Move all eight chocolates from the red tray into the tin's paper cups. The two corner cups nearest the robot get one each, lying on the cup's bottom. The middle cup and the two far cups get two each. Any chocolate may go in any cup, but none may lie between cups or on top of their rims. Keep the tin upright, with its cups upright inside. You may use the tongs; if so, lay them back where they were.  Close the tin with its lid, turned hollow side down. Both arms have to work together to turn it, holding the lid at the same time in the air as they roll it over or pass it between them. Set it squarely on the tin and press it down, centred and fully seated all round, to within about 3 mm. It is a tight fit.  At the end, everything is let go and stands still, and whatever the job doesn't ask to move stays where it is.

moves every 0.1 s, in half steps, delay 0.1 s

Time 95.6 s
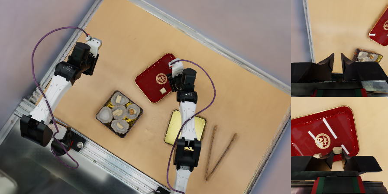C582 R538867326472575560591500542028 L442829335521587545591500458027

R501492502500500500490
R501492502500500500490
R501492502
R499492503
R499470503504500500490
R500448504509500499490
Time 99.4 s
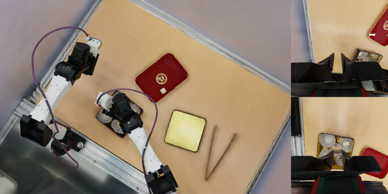C582 R465844287444575534546494589028 L442829335521587545591500458027

R432518469501482494490
R441552473496484490490
R456578482493488488490
R469590488490490487490
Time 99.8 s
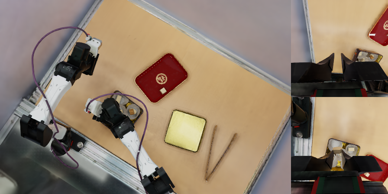C582 R455842282440575530537493592028 L442829335521587545591500458027

R482598490489492486490
R488584496490494487490
R491572501494496490490
R492562502494498490490
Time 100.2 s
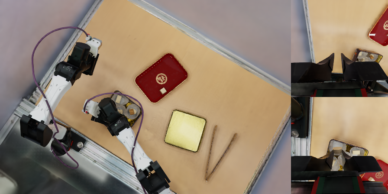C582 R453853281443579524535497594028 L442829335521587545591500458027

R494560499495498491490
R496556500495498491490
R497556499495498491490
R496556500495498491490
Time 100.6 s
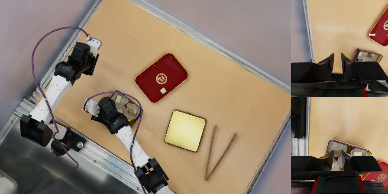C582 R453856281444580522535498594028 L442829335521587545591500458027

R497556502496500493490
R497554502496500493490
R498548501496500493490
R497544502497500495490
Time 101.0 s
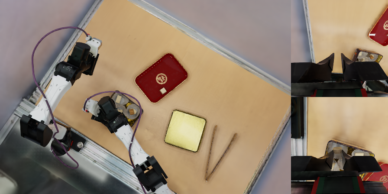C582 R452859281445581521535500594028 L442829335521587545591500458027

R497538502
R497534502
R497534502
R497534502
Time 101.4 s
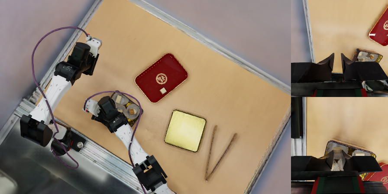C582 R453860281445581520535500594028 L442829335521587545591500458026

R497530502
R497520502
R497506502
R495494503
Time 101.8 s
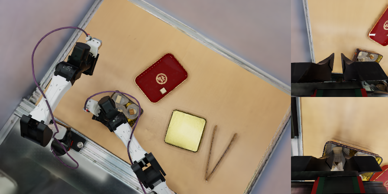C582 R453865281447583519535501594028 L442829335521587545591500458026

R495492503
R496492500
R497496499
hold
